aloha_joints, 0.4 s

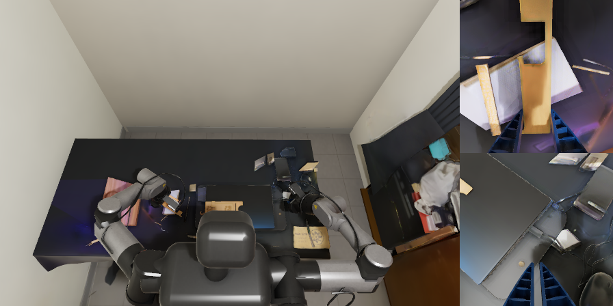R joints 0 -93 13 -112 83 -38 63, 368 -334 158, 40 35 -85, 66 -75 0, 6. L joints -66 61 -81 -77 -94 -61 -1, 404 317 34, 0 0 -100, -86 51 0, 29. Camera -96 -41 1402, 51 0 -86, 1 -100 0
[-1.143, 1.066, -1.412, -1.352, -1.643, -1.057, -0.023, 0.29, 0.006, -1.617, 0.234, -1.952, 1.449, -0.658, 1.099, 0.06]

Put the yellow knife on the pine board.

[-1.141, 1.069, -1.412, -1.356, -1.645, -1.054, -0.024, 0.41, 0.006, -1.617, 0.234, -1.952, 1.449, -0.658, 1.099, 0.06]
